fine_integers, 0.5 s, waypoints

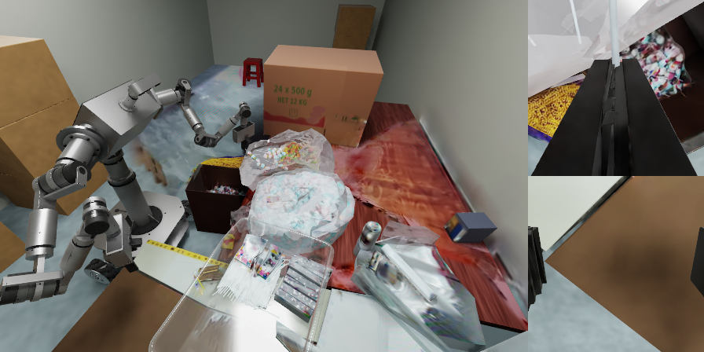R 259 -484 207, -5 5 -100, 62 -78 -7, 72. L 386 405 133, -7 8 -99, -51 -86 -3, 0. Camera 814 -802 968, -18 74 -65, 97 24 1
25866,-48387,20734,-29071,-10187,525,7176,38589,40488,13287,-29726,8115,1347,0

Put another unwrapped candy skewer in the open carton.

25877,-48328,20708,-29054,-10187,484,7176,24911,40794,9287,-30254,8510,2853,0
